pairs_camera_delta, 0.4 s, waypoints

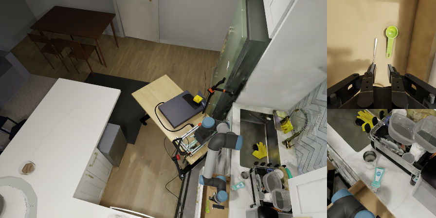R 471 845 1596, 1 56 83, -99 -13 9, 25. Camera 1732, 0 -55 -84

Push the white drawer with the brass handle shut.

position x=-107 y=-127 z=-36 rotation rx=-2.4 ry=-16.1 rz=-27.6 grip=+1
